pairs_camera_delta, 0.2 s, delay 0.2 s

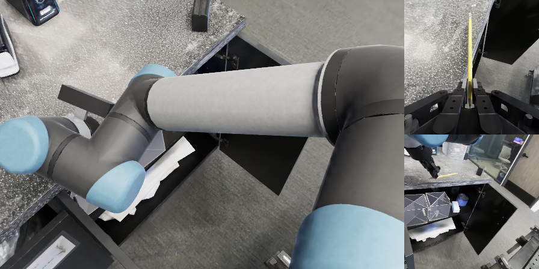R -185 -3 815, 19 -6 98, 92 37 -16, 6. Camera 1154, 0 -47 -88

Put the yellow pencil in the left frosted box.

position x=+16 y=+31 z=-20 rotation rx=-10.9 ry=-17.4 rz=+24.6 grip=-6
